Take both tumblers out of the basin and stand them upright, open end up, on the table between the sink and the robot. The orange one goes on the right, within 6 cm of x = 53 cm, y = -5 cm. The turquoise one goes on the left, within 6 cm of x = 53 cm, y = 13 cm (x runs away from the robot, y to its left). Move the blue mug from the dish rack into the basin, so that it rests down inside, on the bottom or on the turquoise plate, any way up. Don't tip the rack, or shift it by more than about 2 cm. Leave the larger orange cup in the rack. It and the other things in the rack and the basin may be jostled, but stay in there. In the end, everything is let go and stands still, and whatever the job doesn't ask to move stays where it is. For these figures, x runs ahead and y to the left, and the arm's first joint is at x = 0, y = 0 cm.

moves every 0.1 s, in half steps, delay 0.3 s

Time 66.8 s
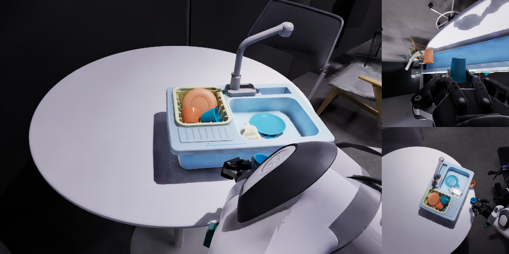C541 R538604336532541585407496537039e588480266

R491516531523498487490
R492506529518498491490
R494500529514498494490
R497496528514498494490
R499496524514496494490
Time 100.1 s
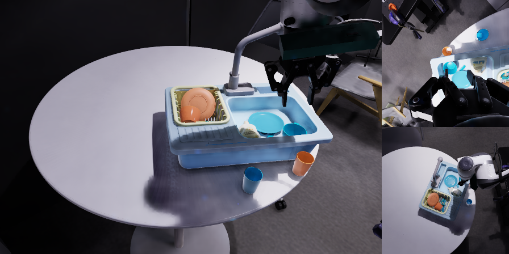C541 R559581362519598497402519509049e613467277

R497504505
R495504506
R495504504
R497504505
R498504504
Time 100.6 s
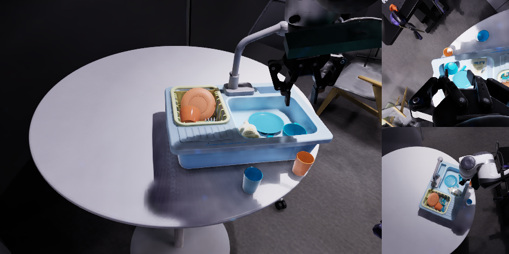C541 R560581362518598498402518509049e614466276

R498504504
R498502504
R498502504
R498502504
R498502504
R498502504
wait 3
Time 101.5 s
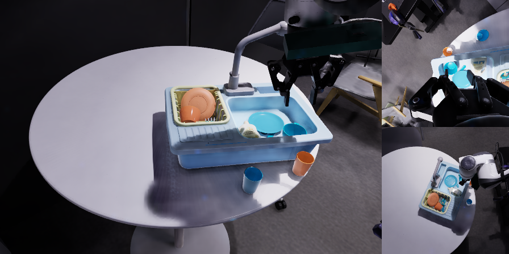C541 R559581362518598498402518509049e614466276

R498498504
hold
hold
hold
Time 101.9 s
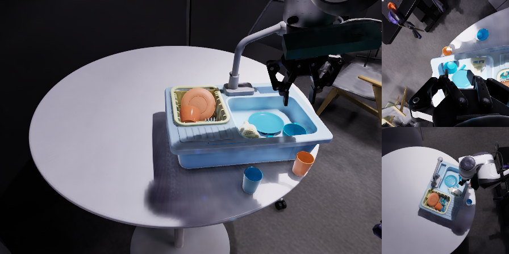C541 R559581363518598498402518509049e614466276

done
